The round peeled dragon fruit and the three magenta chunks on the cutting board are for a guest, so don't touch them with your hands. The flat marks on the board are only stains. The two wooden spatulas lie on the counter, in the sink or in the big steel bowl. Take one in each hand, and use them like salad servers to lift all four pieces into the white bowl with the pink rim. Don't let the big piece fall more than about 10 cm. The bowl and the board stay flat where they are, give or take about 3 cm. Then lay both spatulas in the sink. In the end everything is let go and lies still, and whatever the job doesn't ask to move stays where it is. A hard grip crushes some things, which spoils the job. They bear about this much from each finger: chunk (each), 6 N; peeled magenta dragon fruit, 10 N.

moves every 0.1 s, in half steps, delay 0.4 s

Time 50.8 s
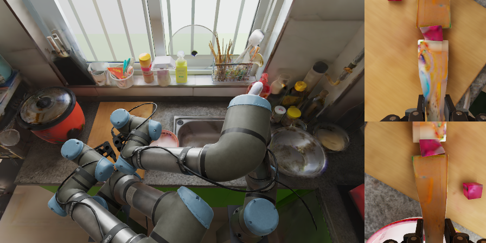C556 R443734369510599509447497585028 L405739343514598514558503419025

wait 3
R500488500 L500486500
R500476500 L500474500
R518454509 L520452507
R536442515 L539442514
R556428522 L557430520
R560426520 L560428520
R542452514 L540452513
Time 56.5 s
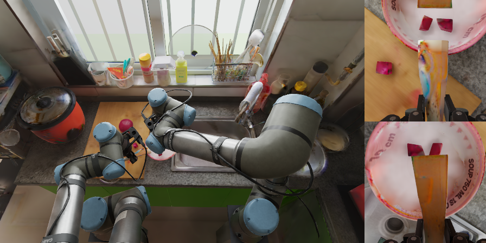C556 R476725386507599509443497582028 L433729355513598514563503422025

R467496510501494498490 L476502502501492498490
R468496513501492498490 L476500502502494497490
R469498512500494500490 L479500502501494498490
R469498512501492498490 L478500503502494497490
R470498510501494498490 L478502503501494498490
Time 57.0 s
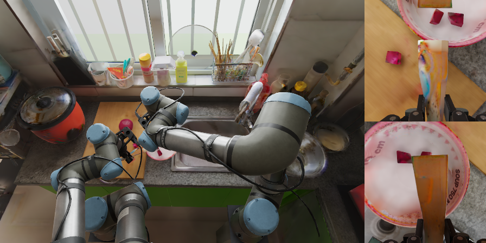C556 R470724389508599510439497579028 L429729355514598516566503425025

R469496512501492498490 L476502502502494497490
R468496513500494500490 L477502500503494500490
R466496512501492498490 L476500502504492498490
R469496512503494500490 L478500503501494498490
R470498510503494500490 L479500502501494498490
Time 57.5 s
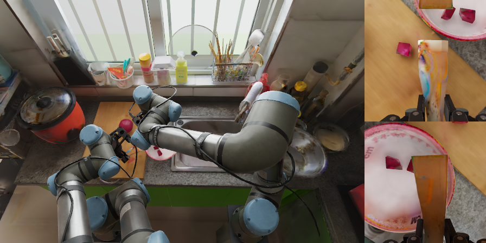C556 R463723391509599512435497576028 L423729356515597518570503429025

R473498510500494500490 L482502501501496498490
R473498510501494498490 L482500504503494500490
R478498509 L485502504
R480500507501496498490 L486502502501496498490
R481500506 L487502500
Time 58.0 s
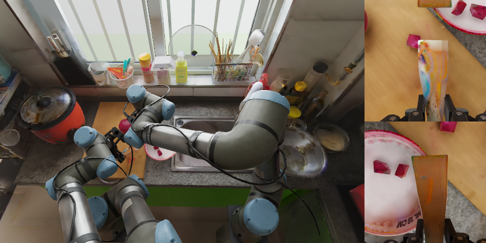C556 R457723394508599513431496573028 L418730356515597520574502432025

R482500504500494500490 L487502500501496498490
R484498505 L489502502
R486498505 L490502500501496498490
R486498505500498500490 L492500501
R490498503 L493500500
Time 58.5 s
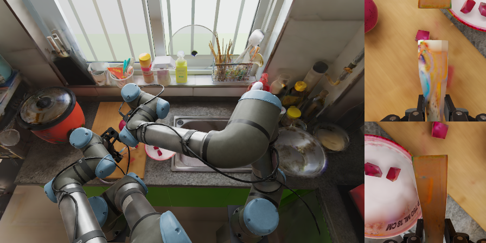C556 R451723396509599514429497570028 L415730356515596522576503435025

R490500503 L494502501500498500490
R493504502 L496504502
R494506501501498498490 L496508502
R494506501 L497508500
R494504501 L496506499
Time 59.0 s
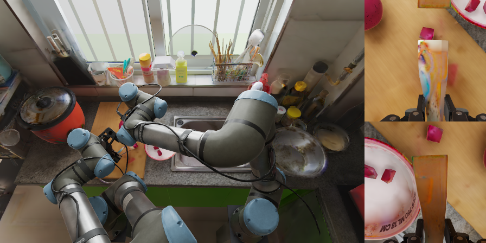C556 R449723397509599514427497568028 L413730356516596523577502437025

R496504502 L497504500
R494502501 L497506500503498500490
R494502501 L497506500
R494502501 L497504500
R495502504 L497504500
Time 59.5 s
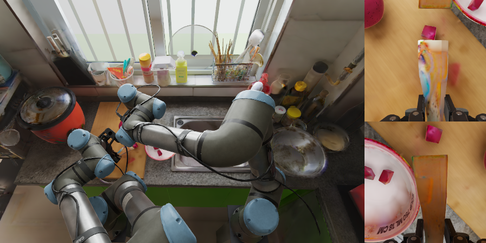C556 R448725397509599514427497568028 L412732357516596523578502437025

R495504504502498501490 L497504500
R496504502 L497506500
R497504500 L497504500
R496502499 L497506500
hold
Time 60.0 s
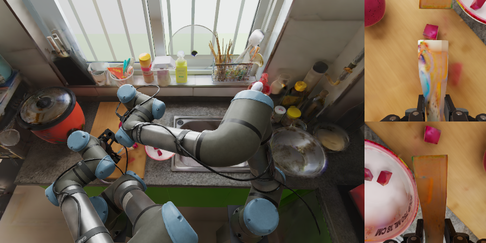C556 R447726398509599514426497568028 L412733357516596524578503438025

R497502500
hold
hold
hold
hold
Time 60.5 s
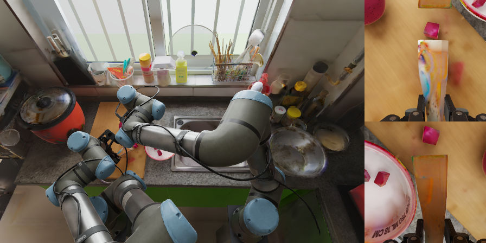C556 R447726398509598515426496567028 L411734357516596524578503438025

hold
R498508499 L499508502
R498516496 L499516504
R496520495 L498520506
R498518493499500502490 L498518506
R496516495 L499516504
R498514496 L500514503
R498512499 L500512503
R500512497 L500512503
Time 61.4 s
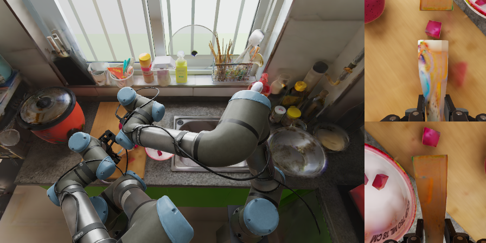C556 R446729397509598515426496567028 L411736358515596524578503438025

R498512496 L502512501
R498510496 L504510501
R497508498 L502508501
R498506496 L503506502
R496506495 L503504502
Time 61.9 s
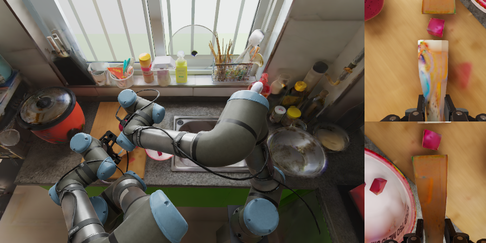C556 R445732397508599515426496567028 L411739358515596524578503438025

R496504495 L505504504
R495502496 L505504504
R498502496 L505504504
R495502496 L503500502
R494500498 L504500501
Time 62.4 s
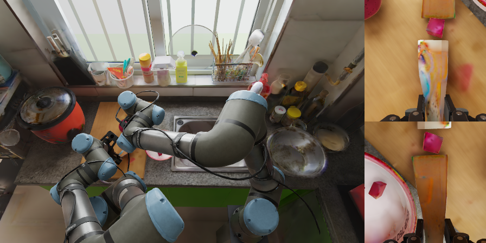C556 R445733396508599515426496567028 L411741359515596524578503438025

R496500499
R496498499 L504500501
R496498499 L504500501
R496498499
R496498499
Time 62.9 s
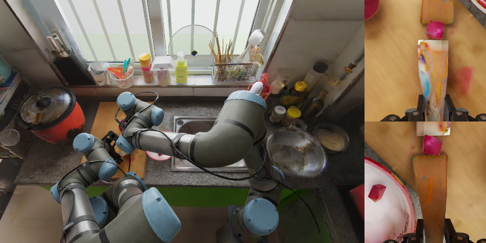C556 R444734395508599515426496567028 L412741359516596524578503438025

R497500498 L502500501
R497496498 L502498501
R498494499 L503494502
R498494499 L500494503
R497496500 L500496503
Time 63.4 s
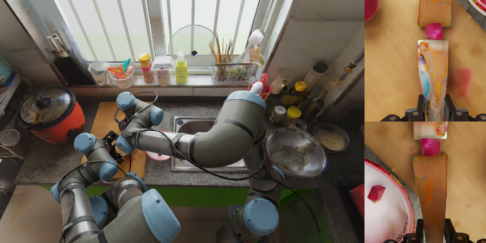C556 R444734395508599515426496567028 L413741360516596524578503438025

R497496500
R499496502
hold
hold
R500486500 L499486502
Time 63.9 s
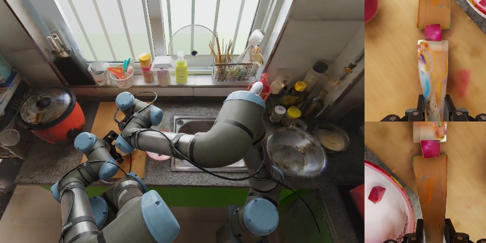C556 R443734395508599515426496567028 L413741360516596524578503438025

R500474500 L499474502
R500452500 L500452500
R500442500 L500442500
R500428500 L500428500
R500426500 L499426502
R500450500 L500448500
R500478500 L500478500
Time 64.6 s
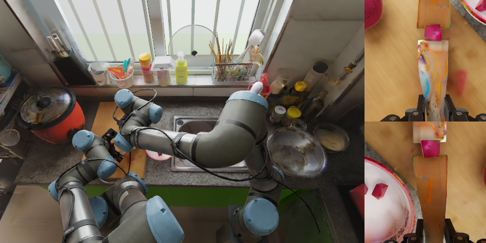C556 R443728395508599515426496567028 L413735360516596524578503438025

hold
hold
hold
R511502496500502500490 L508502499501502498490
R522504491499504502490 L517504498500504500490
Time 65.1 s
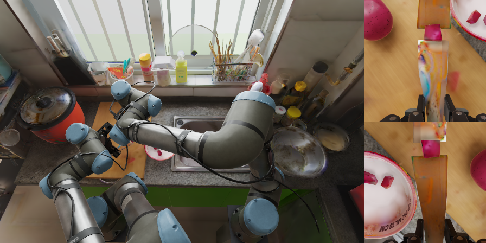C556 R443717395508599515426496567028 L413724360515596524578503438025

R530506490499506502490 L522506497500508500490
R530506490499508502490 L522506497499508502490
R530506490500508500490 L522506497498506499490
R533508490500508500490 L525506496498506499490
R532508491500506500490 L524506495498506499490
R532508491500506500490 L522506497499508502490
